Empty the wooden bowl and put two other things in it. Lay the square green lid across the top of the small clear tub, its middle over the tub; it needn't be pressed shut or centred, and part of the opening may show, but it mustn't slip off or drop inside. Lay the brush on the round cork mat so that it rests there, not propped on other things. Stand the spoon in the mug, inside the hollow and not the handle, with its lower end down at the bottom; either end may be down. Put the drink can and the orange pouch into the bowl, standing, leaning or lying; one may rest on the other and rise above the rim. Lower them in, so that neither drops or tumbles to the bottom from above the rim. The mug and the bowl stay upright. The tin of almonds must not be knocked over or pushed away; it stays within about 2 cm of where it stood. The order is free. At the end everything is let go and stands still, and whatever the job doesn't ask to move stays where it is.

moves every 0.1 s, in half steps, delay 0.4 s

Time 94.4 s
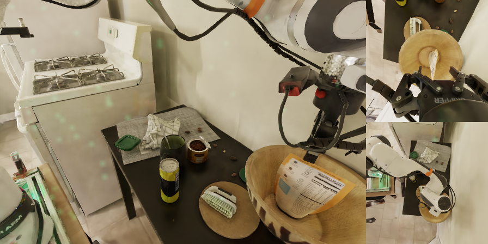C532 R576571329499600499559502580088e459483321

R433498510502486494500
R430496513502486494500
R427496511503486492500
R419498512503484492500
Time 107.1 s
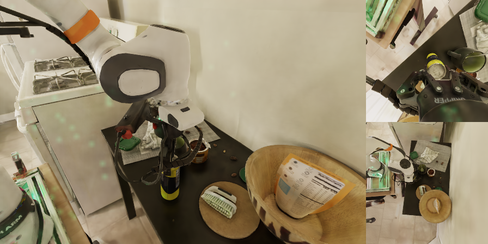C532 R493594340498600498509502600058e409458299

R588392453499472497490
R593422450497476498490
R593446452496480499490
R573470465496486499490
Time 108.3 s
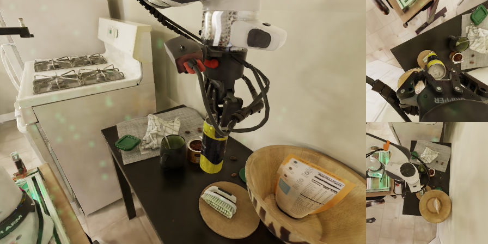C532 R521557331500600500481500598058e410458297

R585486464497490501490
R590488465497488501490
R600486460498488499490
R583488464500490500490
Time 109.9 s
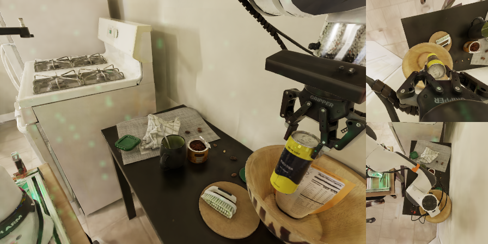C532 R564560318500600500458500591058e446471316

R541558475501488496490
R541562475502488494490
R541566475500486493490
R536556476500490493490
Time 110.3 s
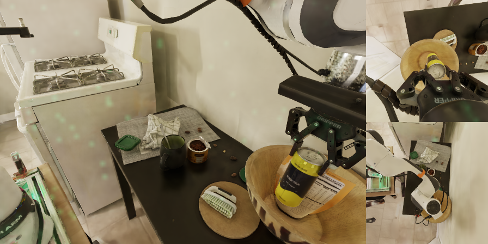C532 R569570316497600499451500587058e453477318

R534550479500492493490
R530540484500496493490
R527532485500496493490
R526526484500498493490
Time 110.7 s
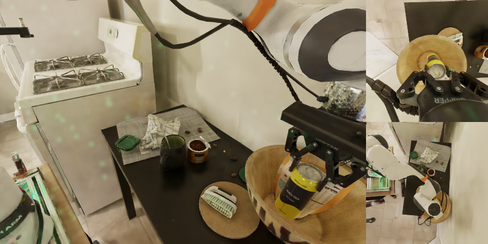C532 R572581315497600499446499584058e458481319

R526520484500498493490
R524514483502498494490
R524510483502498494490
R522508481502498494490
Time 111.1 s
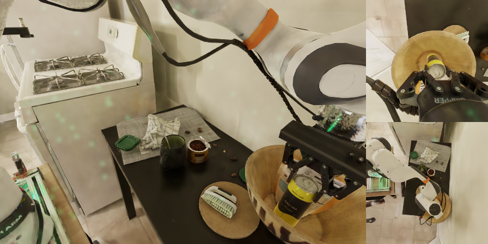C532 R573590315497600499444499583058e461485320

R522508481500500493490
R521508483500500493490
R521504483500500493490
R520498485500500493490
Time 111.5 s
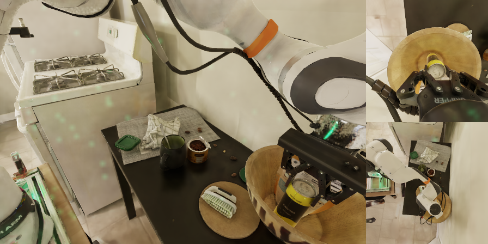C532 R574594316497600499444499583058e463487320

R520494482500500493490
R518492481500500493490
R518492481500500493490
R518492481500500493490
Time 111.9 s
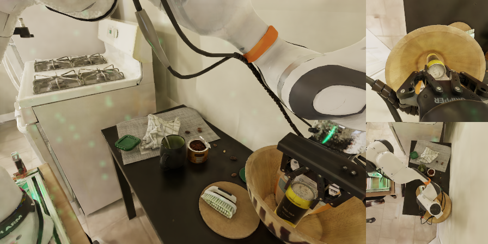C532 R574596316497600499443499582058e464488320

R514492483
R508494488
R503496495
R499496502
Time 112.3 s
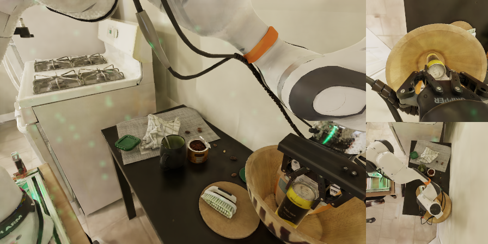C532 R575596315498600499444500583058e464488320

R498496503
R498496503
R497496501
R497498501
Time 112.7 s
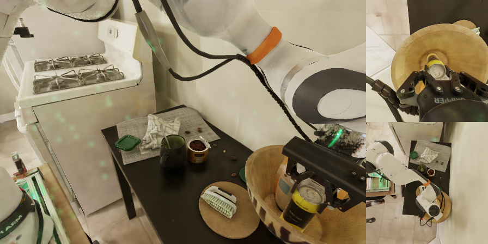C532 R577596313500600499444501583058e464488319

R496498499
R496498499
R496498499
R496498499
R496498499
R496498499
R496498499
R496500499
R496500499
R496500499502500501526
R496500499502500501526
R496500499502500501526
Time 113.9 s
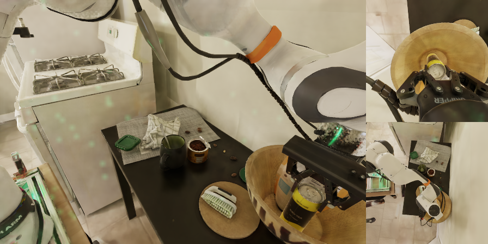C532 R577595314500600499443501582058e464488319

R494502498501500503520
R494508498501500503511
R492512497
R494512498
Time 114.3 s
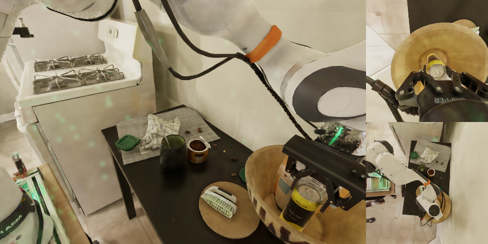C532 R577595314501600499443501582068e464488319

R498508499
R500504500
hold
R504502501
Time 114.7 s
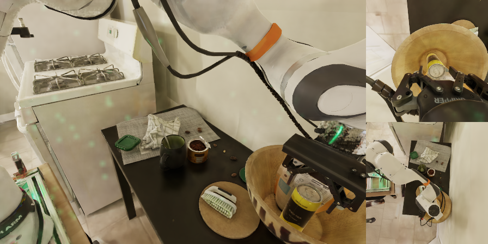C532 R577595314500600499443501582084e464487319

R504502501
R504502501
R503502502
R503502502
R503472502
R504444501
R501410496
R497384491
R488358479
R480344472
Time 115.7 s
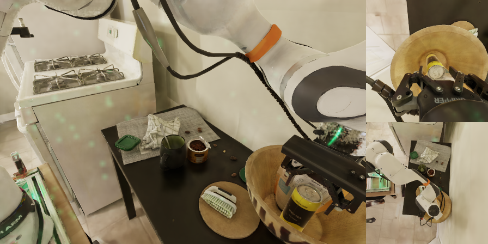C532 R576595314500600500443500582084e463487319

R481384475
R486430481496502499500
R490472486493502500500
R493498488492502502500
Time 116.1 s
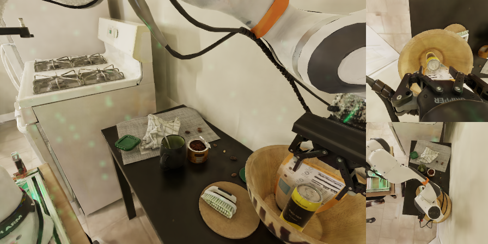C532 R576580314500600501443499582084e460483317

R495504489492502502500
R497504491493502500500
R497502493494504501500
hold
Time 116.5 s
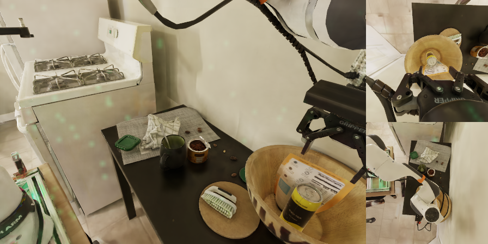C532 R575567312500600502442498582084e456478315

hold
hold
hold
hold
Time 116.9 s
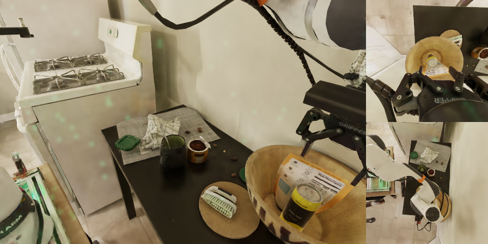C532 R574568311500600500443500582084e456478315

hold
hold
hold
hold
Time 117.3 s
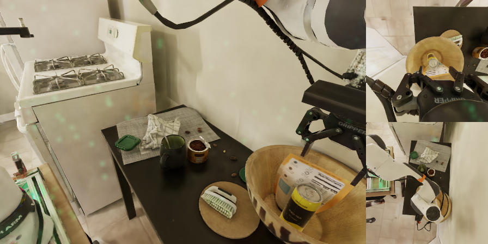C532 R574568311500600499443501582084e456479316

hold
hold
hold
hold
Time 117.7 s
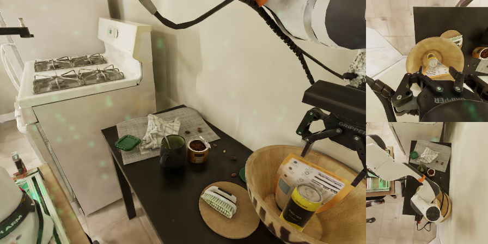C532 R574568311500600499444501583084e456479316

hold
hold
hold
hold
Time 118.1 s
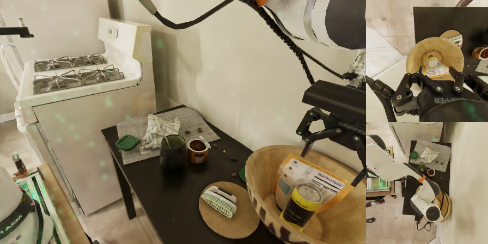C532 R574568311500600499444501583084e456479316

hold
hold
hold
hold
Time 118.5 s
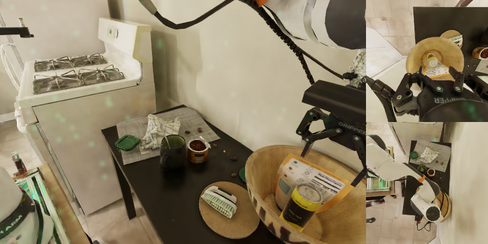C532 R574568311500600499444501583084e456479316

done
